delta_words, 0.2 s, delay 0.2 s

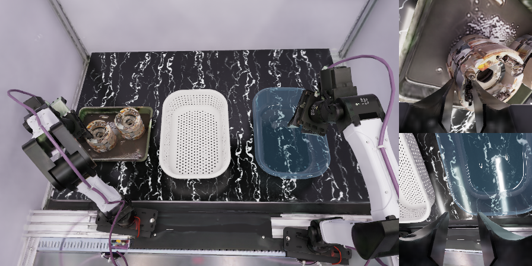R 253 720 408, -15 86 50, 92 30 -24, 41. L -447 890 477, 10 89 45, 83 -32 45, 26. Camera 973, -4 88 48, 100 4 0

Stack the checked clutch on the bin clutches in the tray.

R right 0 tipaway 0 open 1 L left 1 down 9 near 4 tipnear 2 open 15
